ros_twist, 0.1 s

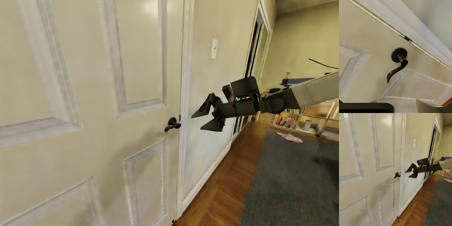R 597 44 182, 93 -2 -38, -32 -55 -77, 73. Camera 396 455 368, 63 -71 -31, -75 -66 0

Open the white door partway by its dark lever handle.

twist: {linear: {x: 0.112, y: 0.030, z: -0.090}, angular: {x: 0.74, y: -0.29, z: -0.19}}
gripper: {position: 0.073}
